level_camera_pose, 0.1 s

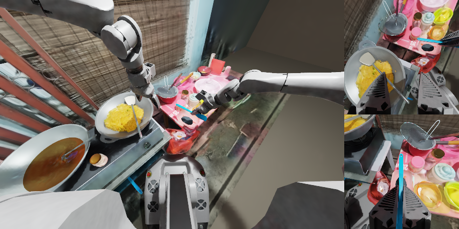R 150 579 449, -39 87 29, 59 0 80, 15. L -138 408 387, -3 98 20, 91 11 -40, 114. Base. Head 0 54. Camera 619, -1 80 60, 100 1 0
R538645362461587529559500580015 L466602347497598520591511460114 B500500500 E500500

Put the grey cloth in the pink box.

R538646363461588529560500580009 L466602347497598520591510460116
